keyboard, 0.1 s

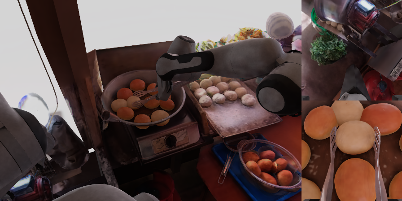R 33 762 891, -37 93 -1, -2 1 100, 57. L -307 576 342, 1 100 0, 50 0 87, 78. Camera 983, 0 67 74, 100 0 0

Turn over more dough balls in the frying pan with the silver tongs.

R> a1 f2 x1
